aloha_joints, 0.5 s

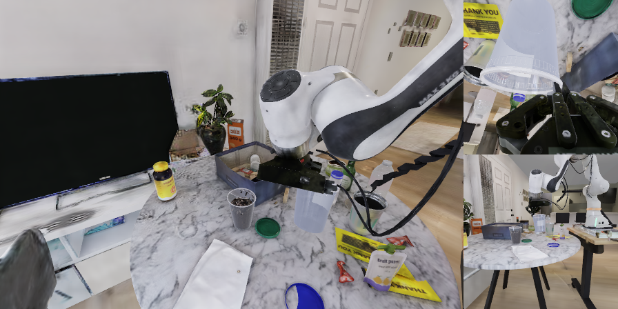R joints 12 17 6 -122 -46 125 123, 549 50 206, 8 -55 -83, 96 26 -7, 6. Camera 334 529 529, 65 -61 -45, -70 -72 -3
[0.201, 0.303, 0.102, -2.124, -0.804, 2.179, 2.143, 0.07]

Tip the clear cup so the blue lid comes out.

[0.322, 0.471, -0.030, -2.046, -1.046, 2.084, 2.326, 0.00]
